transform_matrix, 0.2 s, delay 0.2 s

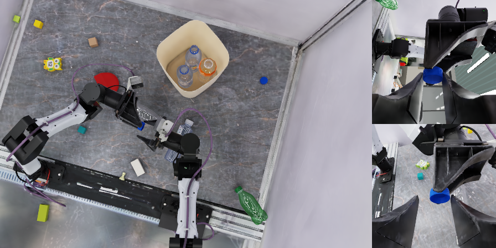R 259 -82 238, 15 99 -7, 97 -16 -16, 51. L 274 -67 231, -18 -98 5, 17 2 99, 29. Camera 245 -237 1382, 6 2 -100, 27 -96 0
right matrix: 0.169 0.974 0.153 0.259 0.049 -0.163 0.985 -0.082 0.984 -0.159 -0.075 0.238; gripper: 0.051
left matrix: 0.969 0.171 -0.181 0.274 -0.187 0.020 -0.982 -0.067 -0.164 0.985 0.051 0.231; gripper: 0.029

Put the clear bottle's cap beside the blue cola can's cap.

right matrix: 0.166 0.970 0.179 0.266 0.040 -0.189 0.981 -0.081 0.985 -0.155 -0.071 0.238; gripper: 0.046
left gripper: 0.000
